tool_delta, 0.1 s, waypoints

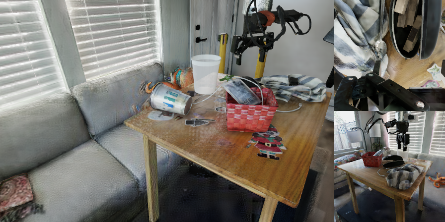R 298 218 733, 2 100 -1, -98 2 -20, 88. Camera 337, -3 48 88, 100 6 0

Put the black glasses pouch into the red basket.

R489507498498500503500
